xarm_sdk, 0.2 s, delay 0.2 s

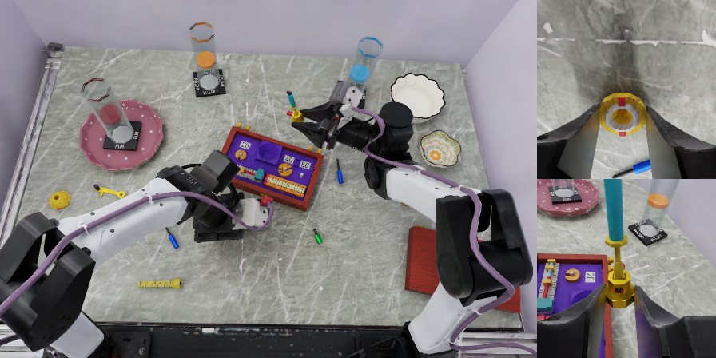R 451 -83 161, 43 90 -4, 89 -42 15, 26. L 251 89 27, 1 -34 -94, -100 -2 0, 43. Camera 11 12 851, 40 -4 -92, 1 -100 5
right.set_servo_cartesian([451.4, -83.2, 161.2, 105.4, -81.0, 139.3])
right.set_gripper_position(246)
left.set_servo_cartesian([251.1, 89.2, 26.7, -179.9, -19.7, -89.1])
left.set_gripper_position(409)

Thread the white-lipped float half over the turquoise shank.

right.set_servo_cartesian([433.9, -69.4, 153.4, 109.4, -80.8, 138.0])
right.set_gripper_position(106)
left.set_servo_cartesian([252.3, 91.0, 43.5, -179.7, -19.8, -89.2])
left.set_gripper_position(275)
